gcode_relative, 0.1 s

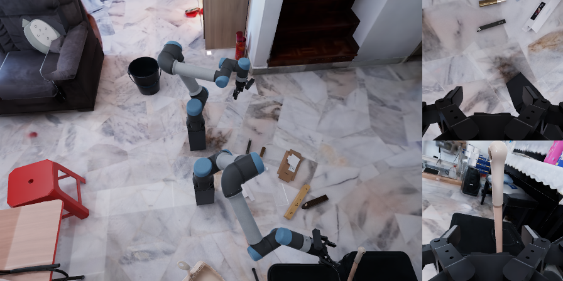R 573 -868 641, 89 -38 -25, -31 -90 30, 85. L 325 247 602, -4 0 -100, -65 -76 3, 85. Camera -50 -978 1971, 8 53 -84, 99 -14 0

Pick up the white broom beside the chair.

T1 G91 G1 X0.0 Y0.0 Z0.0 A0.0 B0.1 C-0.1 S85.0
